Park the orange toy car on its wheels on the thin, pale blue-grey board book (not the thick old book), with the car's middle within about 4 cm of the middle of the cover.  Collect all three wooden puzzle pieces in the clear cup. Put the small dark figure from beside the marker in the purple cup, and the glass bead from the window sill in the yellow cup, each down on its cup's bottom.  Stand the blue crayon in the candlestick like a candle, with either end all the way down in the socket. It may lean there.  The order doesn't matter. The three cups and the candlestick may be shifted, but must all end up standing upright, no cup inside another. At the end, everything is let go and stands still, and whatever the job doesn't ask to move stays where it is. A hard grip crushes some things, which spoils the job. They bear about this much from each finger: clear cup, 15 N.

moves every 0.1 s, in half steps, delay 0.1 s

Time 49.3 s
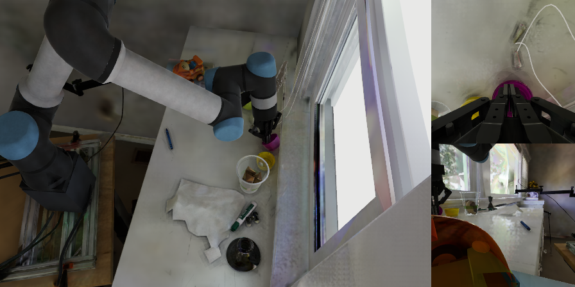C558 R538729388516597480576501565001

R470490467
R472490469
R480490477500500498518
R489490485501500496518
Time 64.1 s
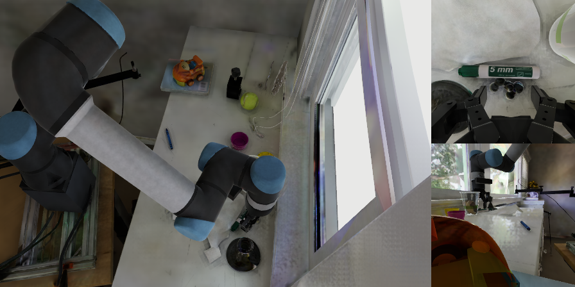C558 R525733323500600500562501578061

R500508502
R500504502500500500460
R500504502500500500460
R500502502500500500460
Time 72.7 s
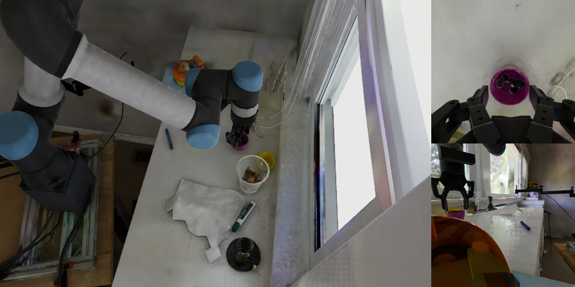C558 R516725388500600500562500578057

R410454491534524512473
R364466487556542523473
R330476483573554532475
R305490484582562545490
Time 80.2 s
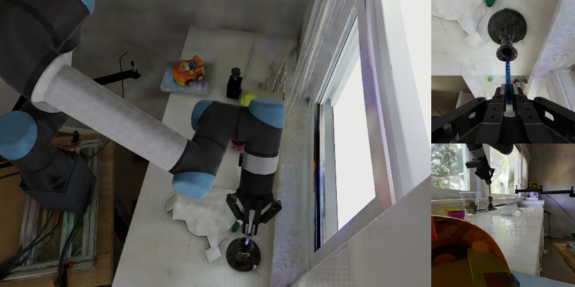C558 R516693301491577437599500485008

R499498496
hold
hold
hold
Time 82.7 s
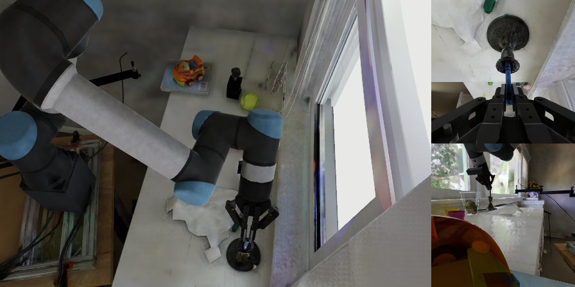C558 R516701301490577437599500485008

R500500500500500500524
R500500500500500500524
R501484513500500500512
R503470525
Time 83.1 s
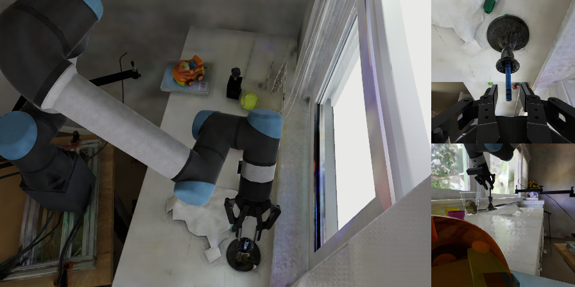C558 R516701301490577437599500485032

R493438541500500500540
R485410552498500500540
R472396551498500498540
R463392547498500498540
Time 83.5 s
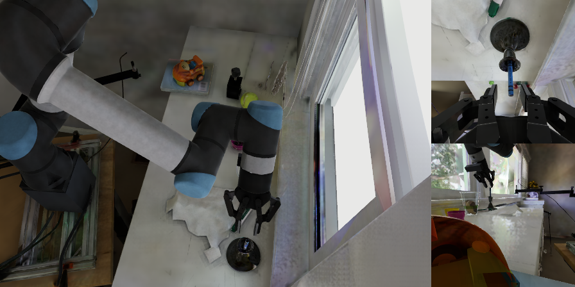C558 R515696305490577437599501485040

R463406537498500498537
R467424528500500498522
R477448520500500500513
R485466511500500500512
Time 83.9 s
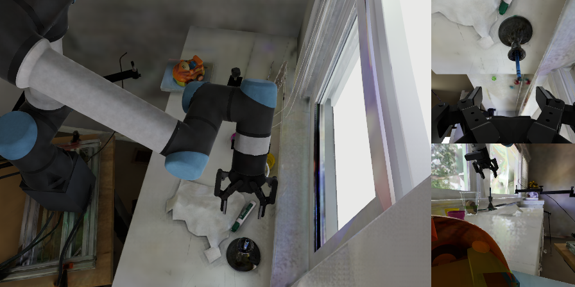C558 R511686310490577436599500485079

R490478506
R495486503
R498490502
R498492502
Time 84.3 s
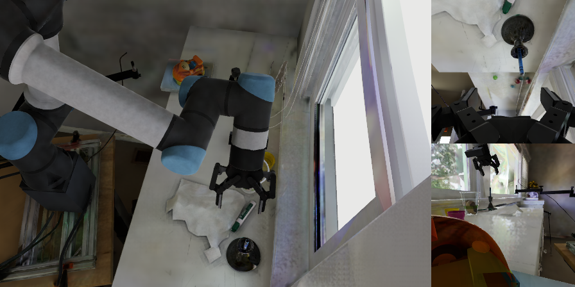C558 R510683311490577437599500485085

R498492500
R498494500
R500496500
hold
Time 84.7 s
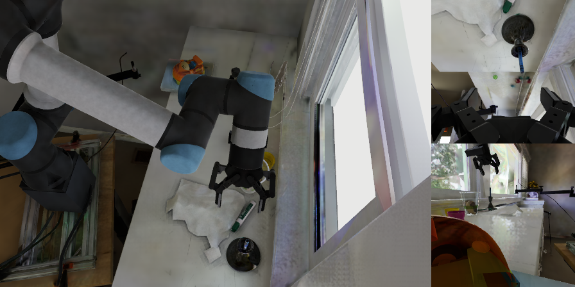C558 R510682311490577436599500485085

hold
hold
hold
hold
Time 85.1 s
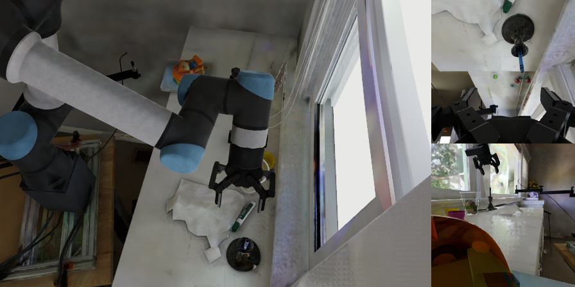C558 R509682311490577436599500485085

hold
hold
hold
hold
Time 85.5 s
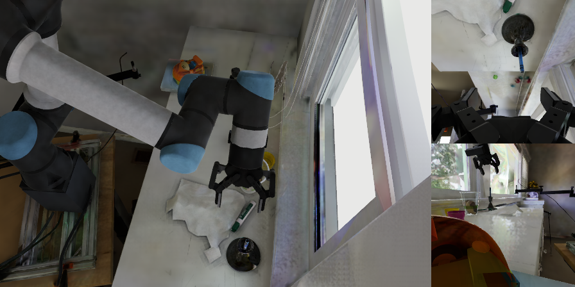C558 R509682311490577436599500485085

hold
hold
hold
hold
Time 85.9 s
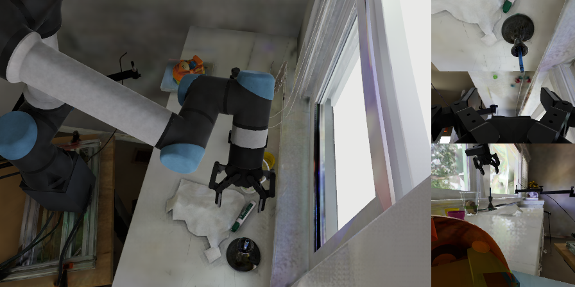C558 R510682311490577436599500485085

done
